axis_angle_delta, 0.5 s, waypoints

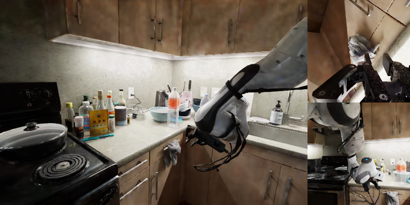R 692 -188 59, 64 -8 -77, 66 58 49, 27. Camera 262 419 396, 76 -63 -18, -63 -77 3

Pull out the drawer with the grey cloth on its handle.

position: 17.7 -2.8 -12.9; rotation: 0.77 -0.47 -0.42 34.4; gripper: 2.7
